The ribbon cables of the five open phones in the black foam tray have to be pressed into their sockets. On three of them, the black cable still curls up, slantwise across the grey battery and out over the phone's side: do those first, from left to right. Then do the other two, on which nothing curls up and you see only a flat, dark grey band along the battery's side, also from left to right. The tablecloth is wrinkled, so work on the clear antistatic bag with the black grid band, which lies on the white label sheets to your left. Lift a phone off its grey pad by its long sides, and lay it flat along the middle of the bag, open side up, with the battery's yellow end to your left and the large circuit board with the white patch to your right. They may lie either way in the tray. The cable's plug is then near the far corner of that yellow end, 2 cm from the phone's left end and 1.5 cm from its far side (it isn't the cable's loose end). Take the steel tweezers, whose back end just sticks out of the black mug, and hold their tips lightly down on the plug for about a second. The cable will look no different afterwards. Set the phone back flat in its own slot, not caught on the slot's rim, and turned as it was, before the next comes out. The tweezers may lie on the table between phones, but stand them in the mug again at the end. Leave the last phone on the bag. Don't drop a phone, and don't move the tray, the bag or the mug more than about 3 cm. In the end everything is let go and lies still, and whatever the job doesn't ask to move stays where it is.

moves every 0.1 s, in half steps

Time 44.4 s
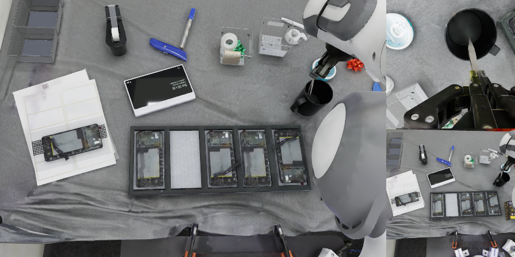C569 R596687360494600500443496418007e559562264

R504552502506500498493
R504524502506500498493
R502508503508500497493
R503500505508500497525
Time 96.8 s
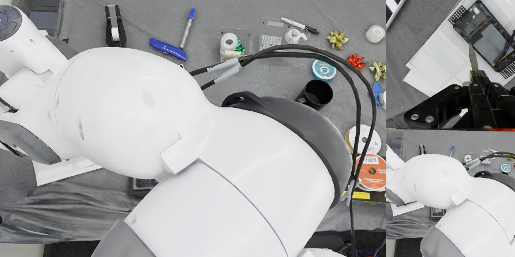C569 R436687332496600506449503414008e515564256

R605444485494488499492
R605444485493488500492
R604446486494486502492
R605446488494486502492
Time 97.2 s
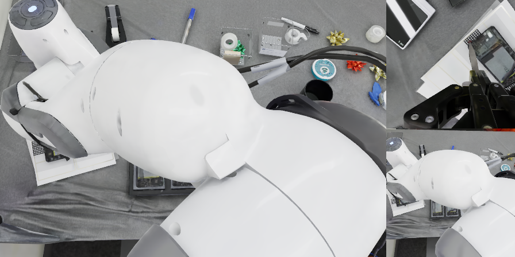C569 R451683334497600505453503412008e521559253

R605446488496486501492
R605446488496488501492
R602446487496488501492
R602446487496488501492
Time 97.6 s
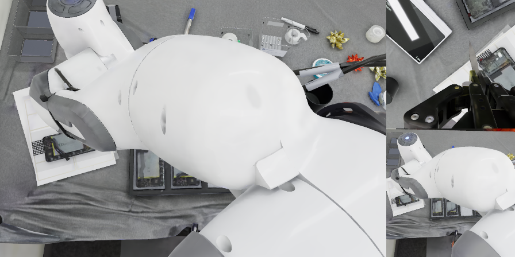C569 R465680336498600505457503410008e527555250

R604448486496486501492
R604448486494486499492
R604450486494486499492
R604450486494488499492
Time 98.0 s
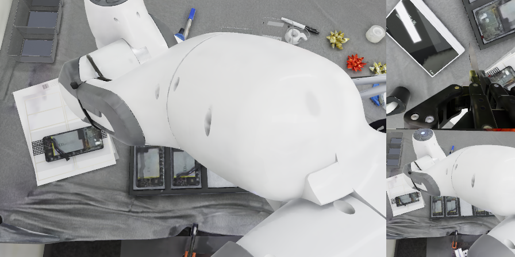C569 R478677339499600505461504408008e532552247

R603450484493488500492
R603452484493488500492
R601454486493486500492
R598456485493486500492
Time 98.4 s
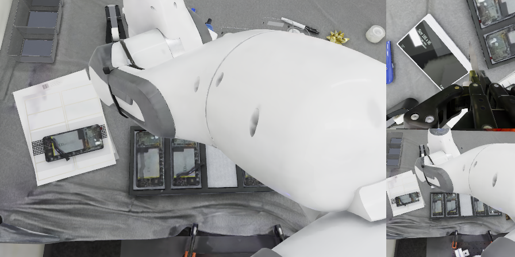C569 R493674341500600504464504407008e536550244

R598460485494486502492
R598462485494488502492
R595464484494488502492
R595466484494488502492
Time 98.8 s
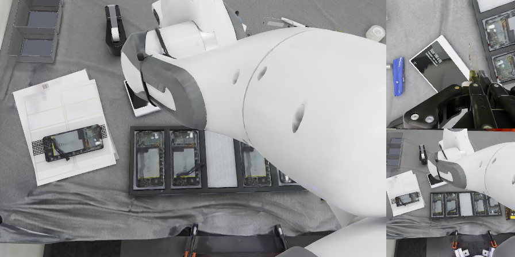C569 R509672344502600504469504405008e540548242

R594468486494486502492
R594470486494486502492
R592472487494488502492
R592474487494488502492
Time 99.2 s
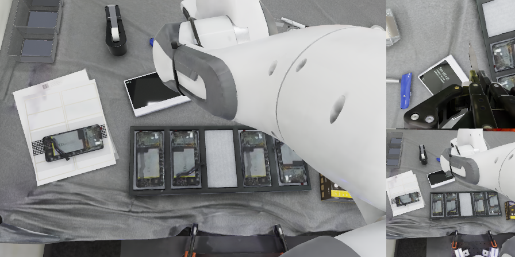C569 R522672346503600504473504404008e543548242

R590474488494488502492
R592474489494486502492
R592476489494486502492
R591476492494486502492
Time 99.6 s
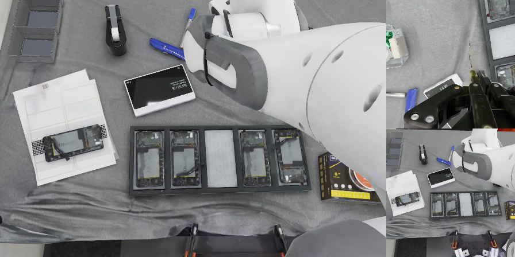C569 R539672348504600503477504403008e546548242

R590476495494486502492
R590476498494486502492
R589478501494486502492
R590478505494486502492
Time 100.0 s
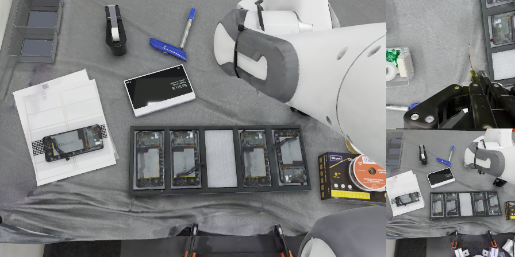C569 R554672348505600503481504402008e549548243

R590482509492486503492
R589482510492486503492
R588484513492486503492
R588484513495488503492
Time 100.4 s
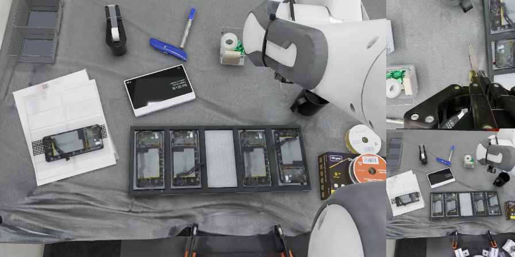C569 R568672350507600502486503401008e551549245

R587484514495488503492
R584484514493488504492
R577482514493488504492
R564482513493488504492
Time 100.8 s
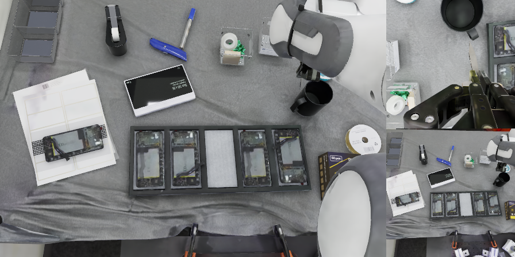C569 R582673352508600501489502401008e554551249

R550482510494490506492
R536482507494490506492
R528480506496492508492
R521480506496492508492
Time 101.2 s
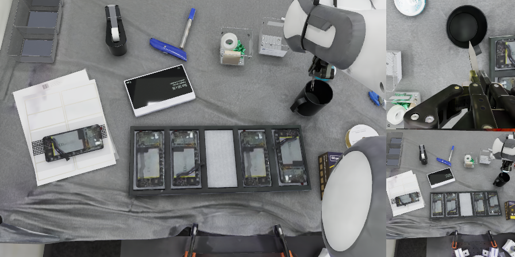C569 R590673354509600500492501400008e556553251

R517478503496494508492
R513478501496494508492
R511478502497494507492
R510478501497494507492
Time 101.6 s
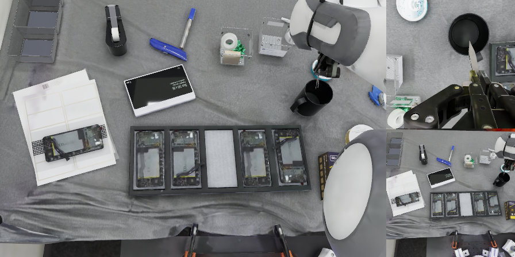C569 R593673355509600500493501400008e557553253

R512480499497494507492
R507480500497494509492
R503478498497496509492
R499478498497496509492
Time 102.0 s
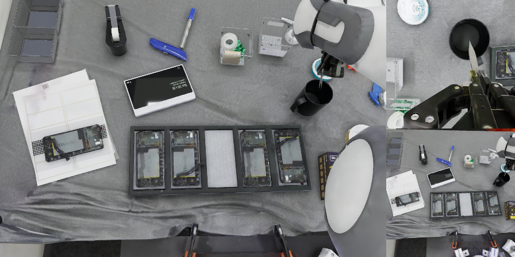C569 R595673355510600500494501400008e557554253

R493478497497496509492
R491478497497496509492
R491478497497496509492
R492480498497496507492
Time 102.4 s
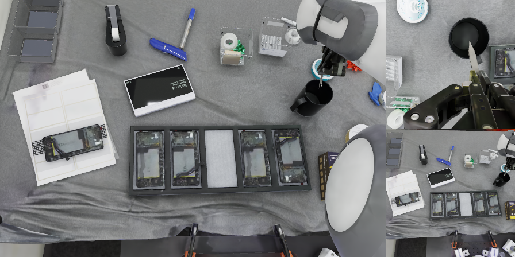C569 R595672355508600499495500400008e557554253

R493484497
R493490497
R494494494
R497496495
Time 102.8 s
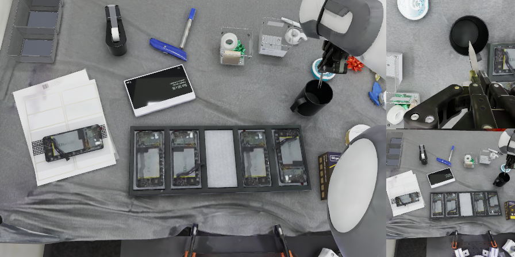C569 R594671355506600499496499400008e558554253

R498498494
R499498496
R499500496
R499502496
R499502496
R499502496
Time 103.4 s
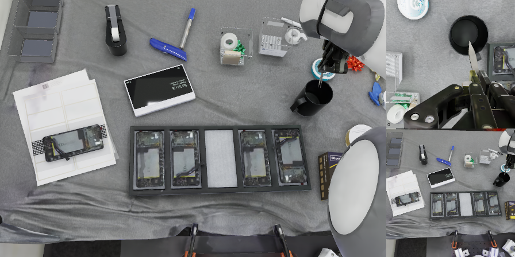C569 R594670355506600499496499400008e558554253

R499502496
hold
hold
hold
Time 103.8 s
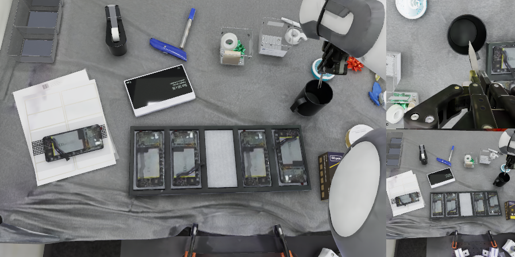C569 R594671354506600498496498400008e558554253

hold
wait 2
R501530504
R501560504
R502580506
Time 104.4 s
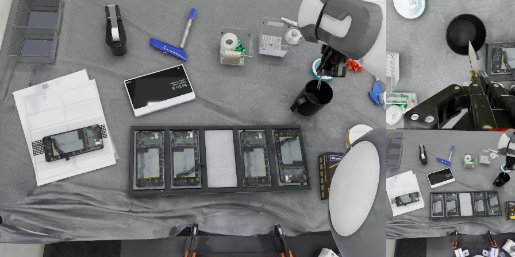C569 R594673353506600498496498400008e558554253

R501588509
R503584512
R503570515
R503556515
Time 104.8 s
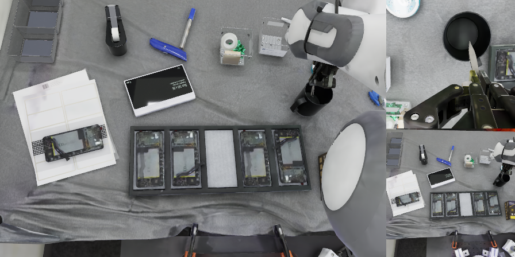C569 R594684353506600497497498400008e559557258

R503546515
R503538515
R503534515
R503530515
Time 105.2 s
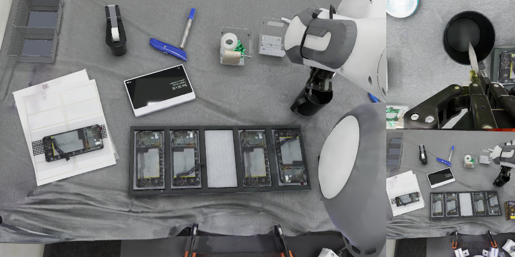C569 R594689353506600497496498400008e559559260

R502530513
R502530513
R502528513
R502524513
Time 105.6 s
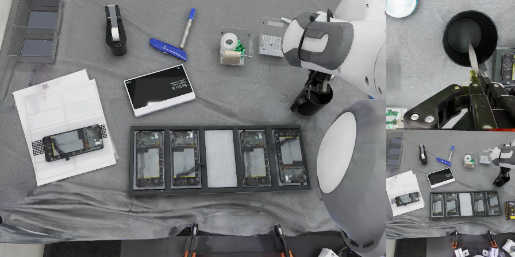C569 R594691353506600498496498400008e559559261

R502518513
R502514513503502501524
R502512513504502502524
R501512512503502501523
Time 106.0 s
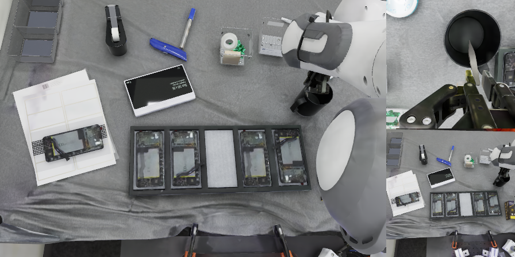C569 R594692354506600499496499400023e559560262

R501508509503500501513
R502506506
R502502506
R502498503
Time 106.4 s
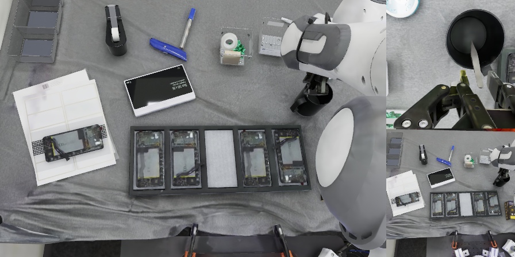C569 R594693354506600499495500400032e560561262

R502498503
R502498503
R501498502
hold
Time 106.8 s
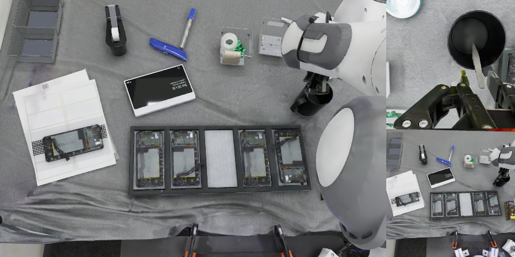C569 R594693355506600500496500400032e560561262

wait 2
R489478498498506501500
R479454494498510501500
R453446488500524500500
R427442477498536501500
R422450470497536499500
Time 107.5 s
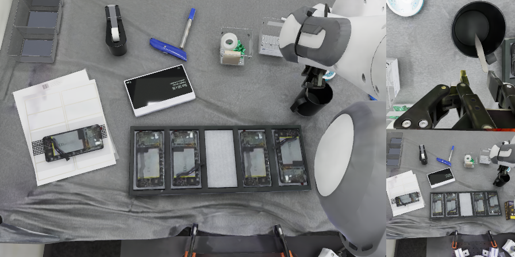C569 R589688357505600501486502401032e558559260

R412464458497538499500
R407474451497544499500
R422482448497540499500
R422486448497542499540
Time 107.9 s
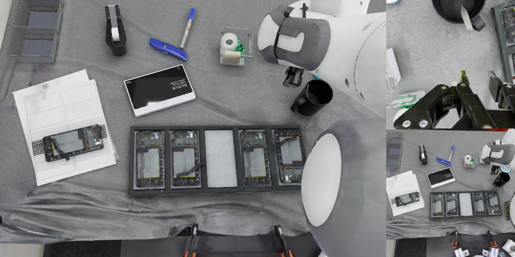C569 R578685355504600501471502404032e554556257

R420488448499544498540
R430490453499538498540
R424490455501540497540
R421492457501544497532
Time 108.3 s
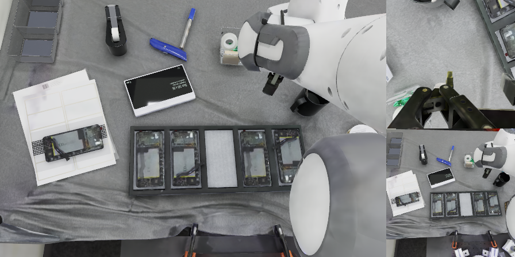C569 R565685351503600498452500413069e550554254

R430492460502540496522
R426492461502540496512
R423492460503544498500
R434492462503538498500
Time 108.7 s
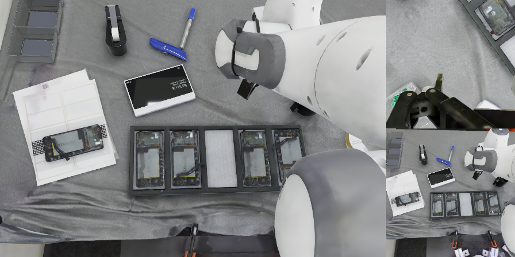C569 R553686349503600498436500423087e547553252

R428492461503540498500
R421494461503544498500
R430494463503540498500
R424496462503540498500
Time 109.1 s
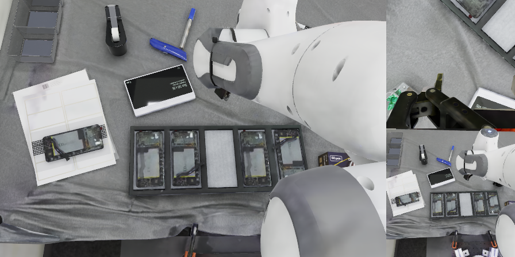C569 R541686346502600498423500437087e544552250

R421496461503544498500
R434496462502538496500
R428498461502540496500
R424502462505544497500
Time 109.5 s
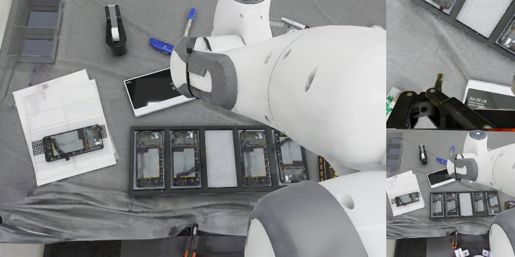C569 R530686344502600498412500453087e541551249

R436502466505538497500
R432504463502540496500
R430506463502542496500
R440506468502538496500
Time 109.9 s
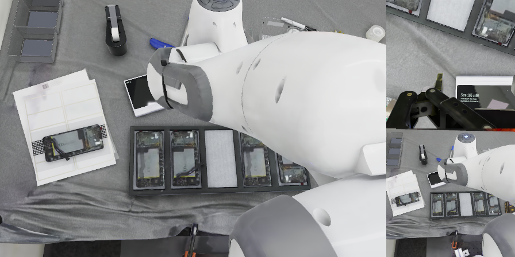C569 R519687341501600498405501468087e539551249

R433512468502540496500
R428518468502544496500
R440520471502538496500
R432526471502540496500
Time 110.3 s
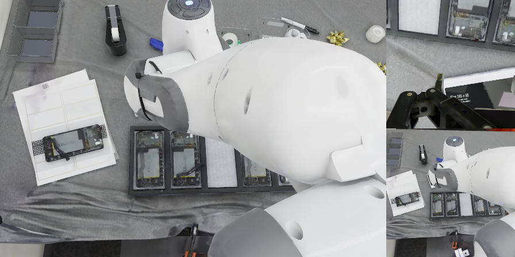C569 R508689338501600498401501486087e535552248

R428530471502544496500
R440526475502538496500
R434528477502540496500
R428528478503544498500
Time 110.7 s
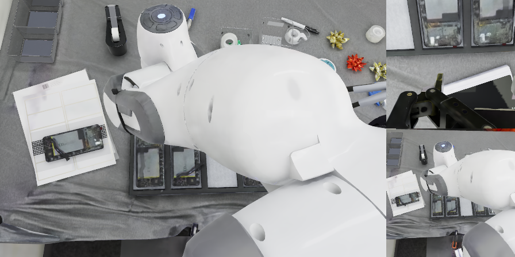C569 R496693334501600498400501507087e531553250

R437524484503538498500
R428526483503540498500
R423528482501544497500
R432524485501540497500
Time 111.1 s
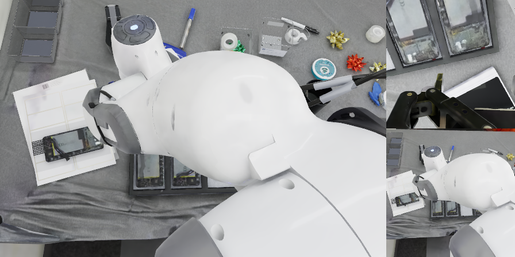C569 R487696332501600499403501524087e527555251

R427526484501540497500
R424528483502544499500
R435526486502540499500
R431528486501540497500
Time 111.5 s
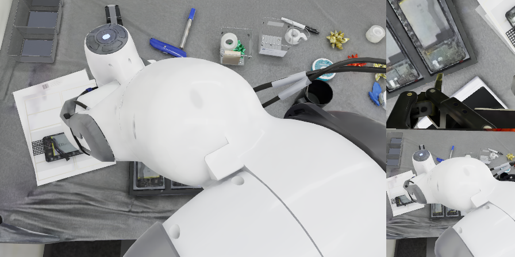C569 R475699329500600499409500541087e521558252

R425528485501544497500
R437524489502540496500
R432526488502542496500
R428528486502544496500
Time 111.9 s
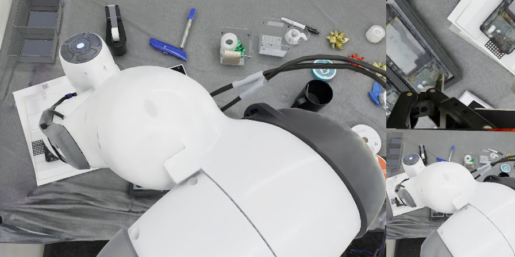C569 R463703326499600499420500559087e514562253

R437524489502538496500
R432526488502540496500
R426528487502544496500
R437524489502540496500
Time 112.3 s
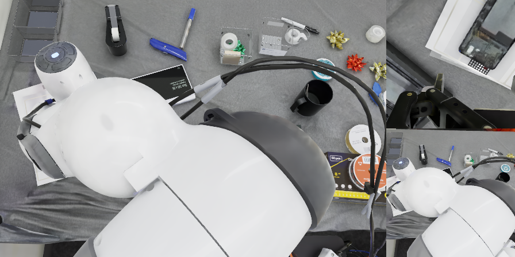C569 R453706324499600499430500572087e509565253

R432526488502542496500
R429528487499544496500
R438524491499538496500
R440532489499542496500
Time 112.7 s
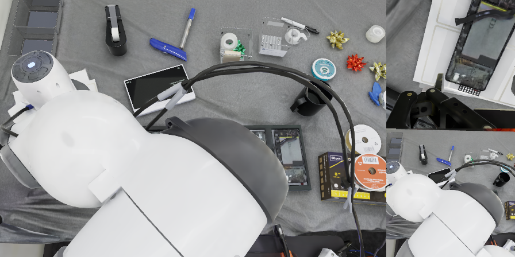C569 R441710321497600500447499585087e501570253

R447536489498542494500
R455536489500540493500
R471540493500532493500
R488540496500524493500
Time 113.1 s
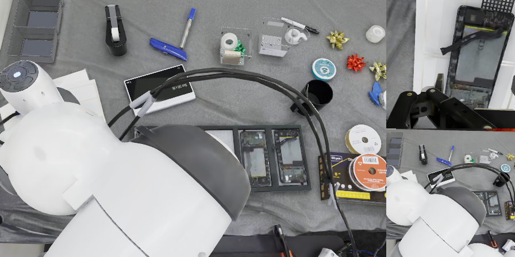C569 R434715320497600500461499592087e496575252

R499536498500518493500
R504530502501514494500
R503524505501512494500
R501518504502510496500
